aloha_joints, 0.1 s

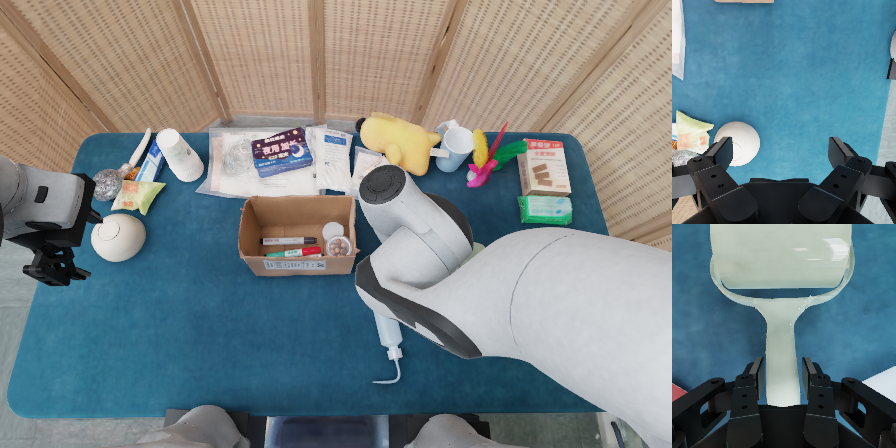R joints 6 -1 12 -151 -28 137 97, 379 -177 101, -5 -35 -94, -98 19 -2, 34. L joints 7 -37 16 -151 11 115 57, 321 396 292, -1 1 -100, -100 -6 1, 85. Camera 153 0 855, 37 0 -93, 3 -100 2
[0.124, -0.639, 0.280, -2.641, 0.189, 2.010, 0.991, 1.00, 0.106, -0.017, 0.216, -2.633, -0.483, 2.397, 1.695, 0.40]

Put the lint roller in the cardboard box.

[0.124, -0.639, 0.280, -2.641, 0.189, 2.010, 0.991, 1.00, 0.118, -0.078, 0.223, -2.667, -0.431, 2.359, 1.647, 0.00]
